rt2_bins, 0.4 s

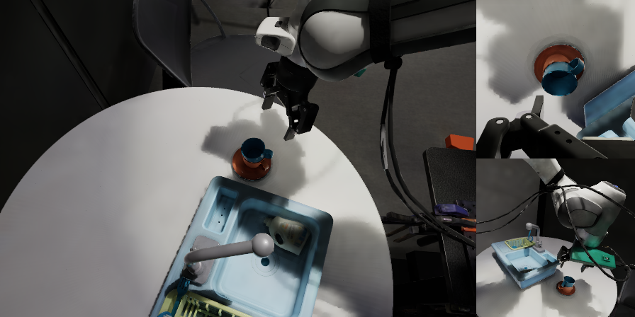R 604 -239 166, 16 23 -96, -53 84 11, 84. Camera 652 127 721, 4 -45 -89, -100 -10 0

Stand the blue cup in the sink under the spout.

0 142 125 113 132 122 138 0
